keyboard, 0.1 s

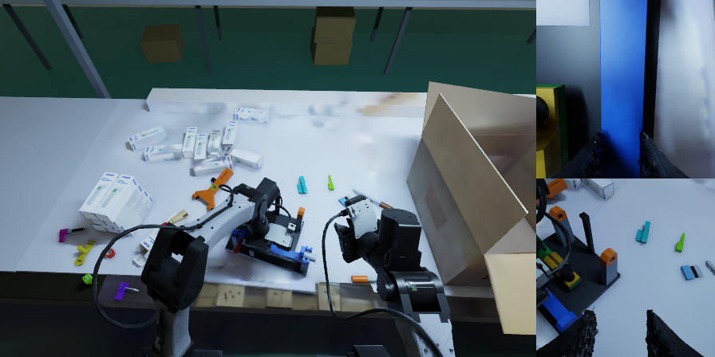R 178 590 325, -27 57 78, 93 -7 37, 33. L -5 793 368, 24 97 -8, -33 1 -94, 24. Camera 872, -1 78 62, 100 1 0

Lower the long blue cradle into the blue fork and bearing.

R> x1 L> f1 x24
